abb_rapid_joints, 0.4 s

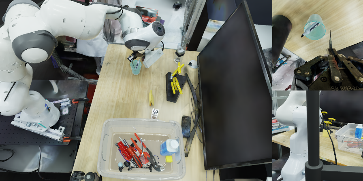R joints 5 22 20 -105 18 112 -126, 497 305 181, -34 28 -90, -67 -75 2, 6. Camera 530 -382 977, -1 50 -86, 100 1 0
MoveAbsJ [4.9,22.1,19.5,-104.7,18.3,112.3,-125.8], vmax, fine, tool0;
g_MoveTo 6.3;

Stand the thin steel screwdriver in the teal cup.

MoveAbsJ [3.2,30.6,21.5,-97.5,23.3,108.5,-128.9], vmax, fine, tool0;
g_MoveTo 0.0;
